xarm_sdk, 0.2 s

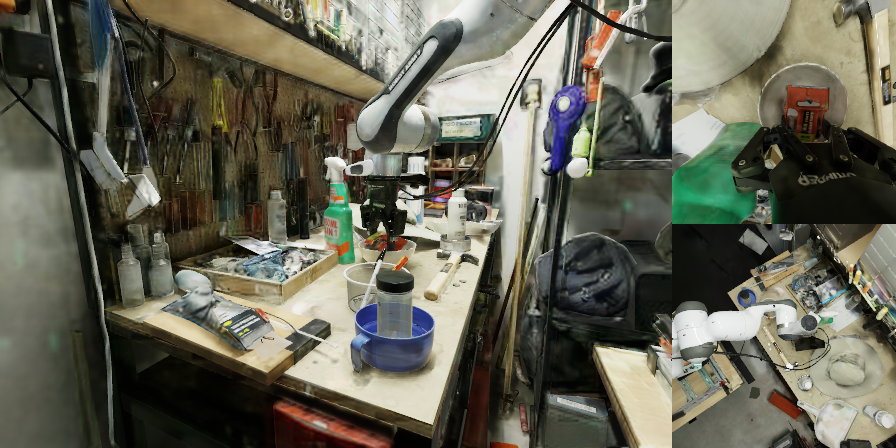R 593 -257 51, 1 0 -100, -89 45 0, 58. Camera 312 492 260, 47 -86 -19, -88 -48 -2
arm.set_servo_cartesian([592.9, -257.1, 50.6, -179.8, 0.3, -116.6])
arm.set_gripper_position(562)

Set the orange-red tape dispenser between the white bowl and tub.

arm.set_servo_cartesian([591.9, -257.4, 97.6, -180.2, 0.0, -117.3])
arm.set_gripper_position(172)
